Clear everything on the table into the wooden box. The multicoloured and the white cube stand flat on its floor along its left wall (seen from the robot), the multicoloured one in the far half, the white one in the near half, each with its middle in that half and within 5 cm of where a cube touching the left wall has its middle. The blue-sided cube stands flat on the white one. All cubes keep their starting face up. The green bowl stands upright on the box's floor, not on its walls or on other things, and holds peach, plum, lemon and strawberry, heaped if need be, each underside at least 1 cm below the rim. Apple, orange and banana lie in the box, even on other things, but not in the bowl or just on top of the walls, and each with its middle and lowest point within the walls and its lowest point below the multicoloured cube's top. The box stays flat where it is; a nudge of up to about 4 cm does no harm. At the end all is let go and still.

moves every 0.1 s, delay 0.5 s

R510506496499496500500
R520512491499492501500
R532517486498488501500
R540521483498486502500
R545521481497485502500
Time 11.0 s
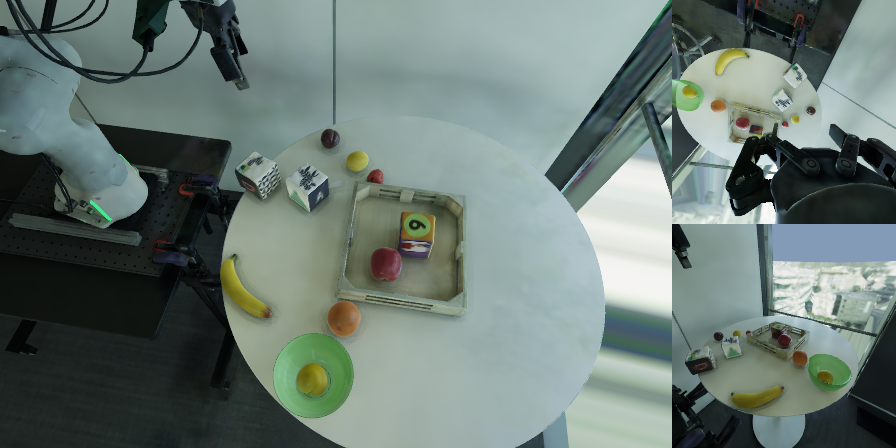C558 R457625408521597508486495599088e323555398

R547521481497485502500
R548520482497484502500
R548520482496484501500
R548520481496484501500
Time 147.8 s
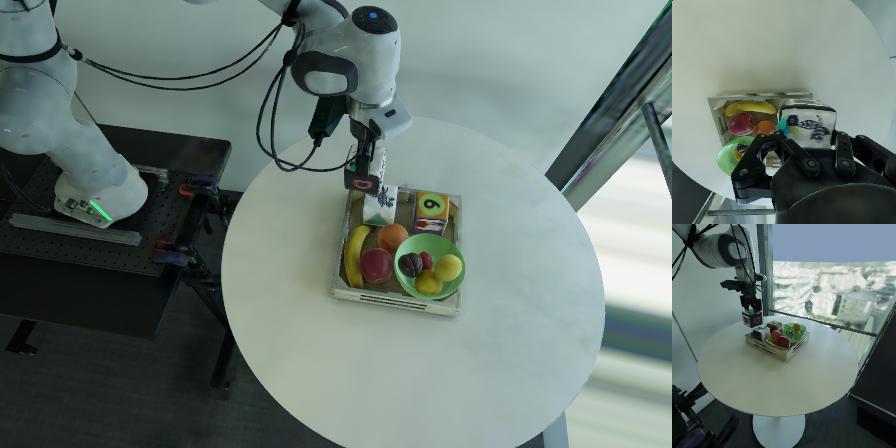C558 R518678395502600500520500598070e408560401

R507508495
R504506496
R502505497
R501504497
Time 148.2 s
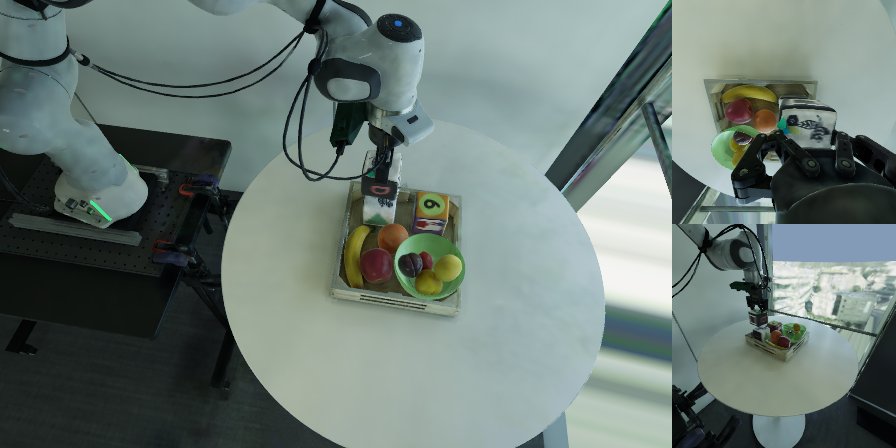C558 R526681392502600499516500599070e415565400

R501505497
R501505496
R502503496
R503501496
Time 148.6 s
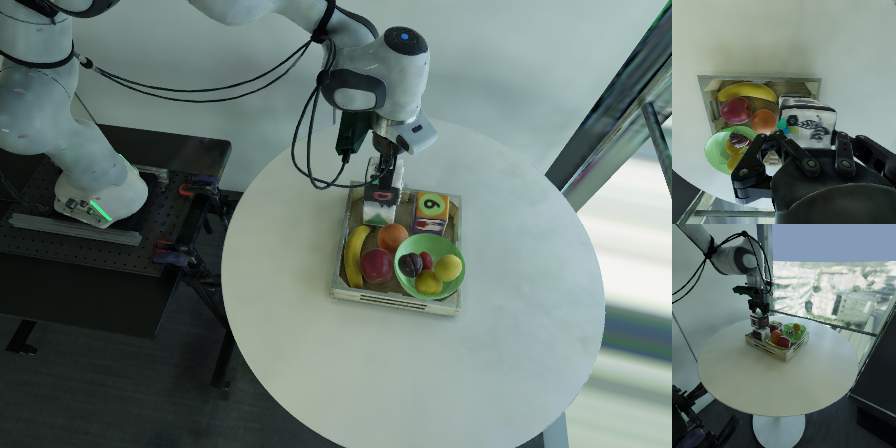C558 R527685392500600499515500599070e418568400

R503499496
R503498496
R503498496
R503498497
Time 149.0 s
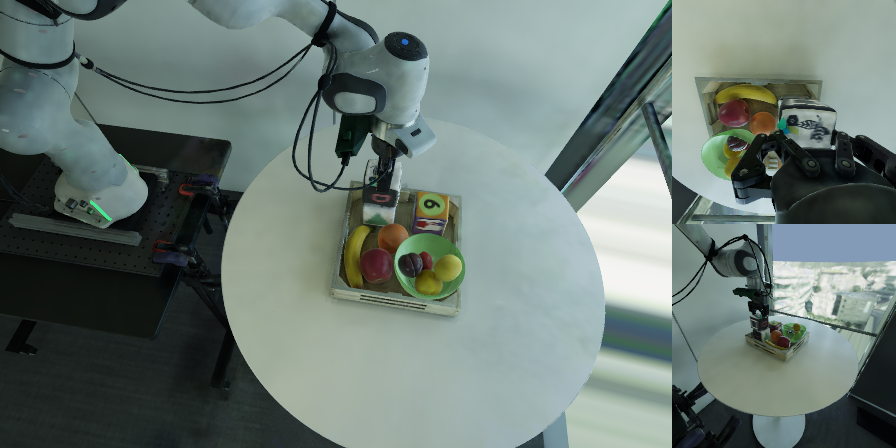C558 R526687392499600500515501599070e419568400

R503498499
R502499500
hold
hold
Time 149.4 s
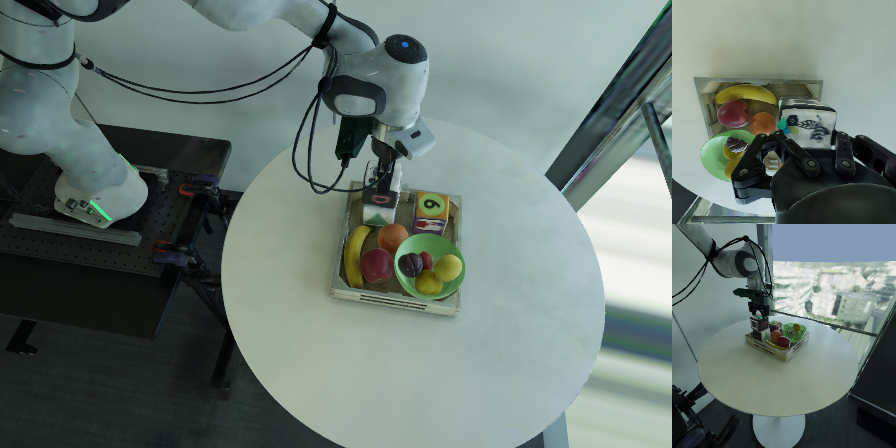C558 R526688391499600500516500599070e419569400

hold
hold
hold
hold
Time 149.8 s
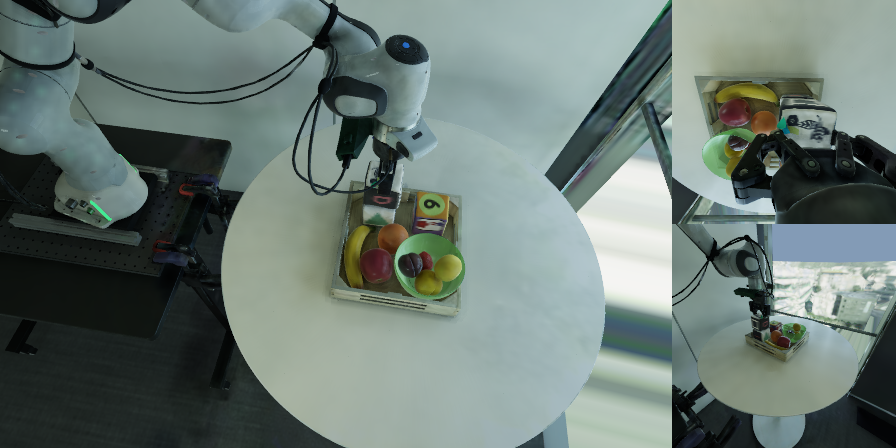C558 R527687391500600500516500599070e419569399

R499499500499500500518
R499499500499500500518
R499499500499500500518
R499499500499500500511
R499488500
R499477500
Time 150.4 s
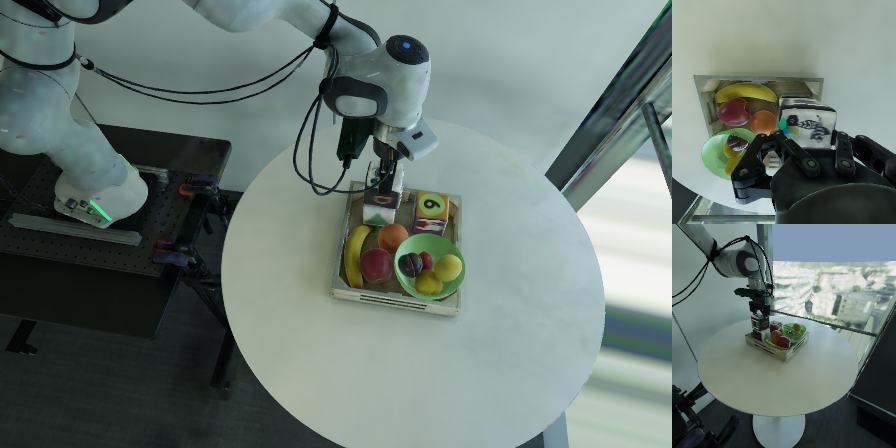C558 R527687391500600500516500599070e419569399

R498459500
R494444500
R484435501
R476433501
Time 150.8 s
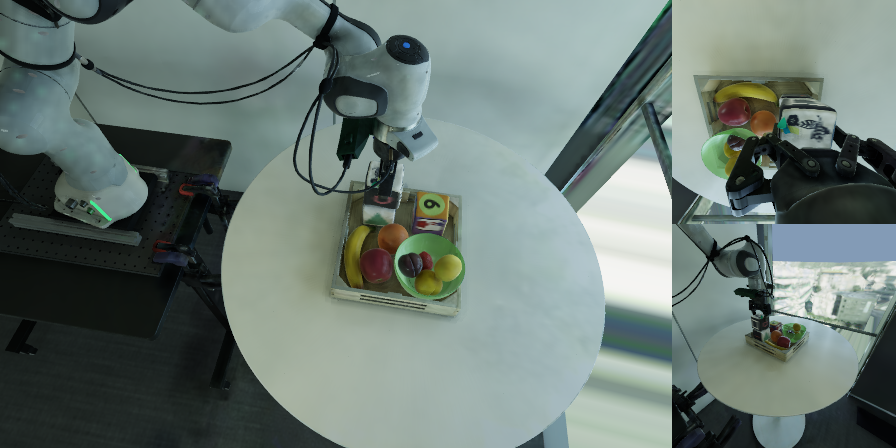C558 R527687391500600500516500599088e419569399

R468445502
R464457503
R468476502
R474489501499502502500
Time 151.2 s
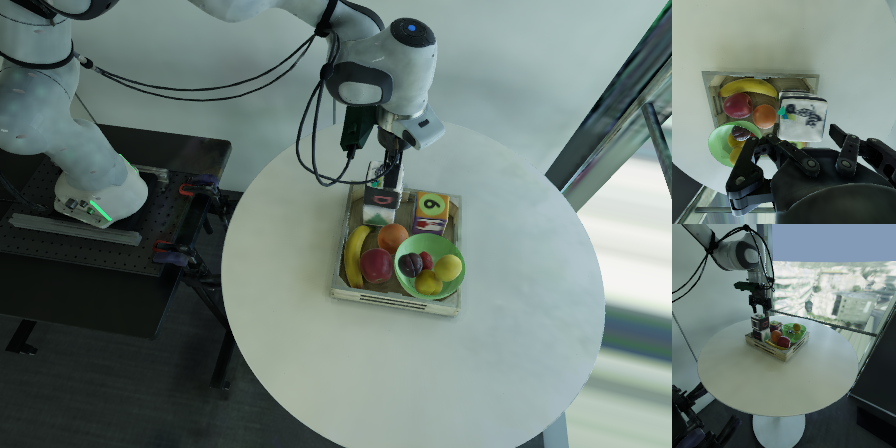C558 R529678391501600500515499599088e417567399

R480497499499502502500
R483501499499502502500
R486500499
R487499499
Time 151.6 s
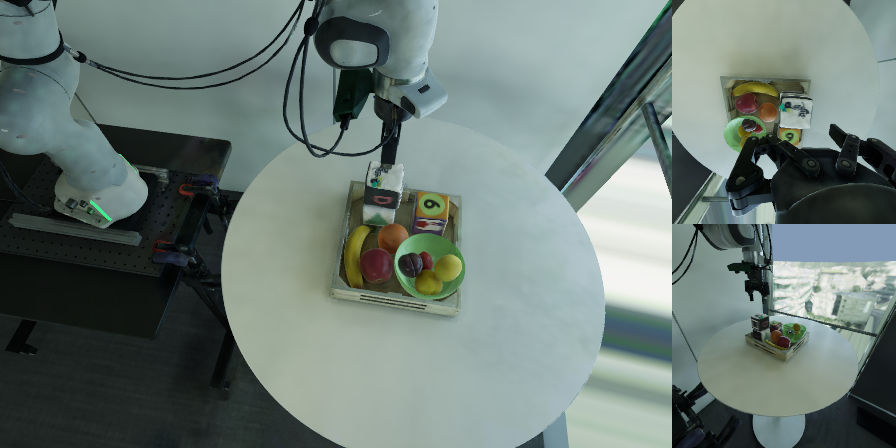C558 R526661392502600501514499599088e409560399

R489497499
R492497500
R495497500
R498499500
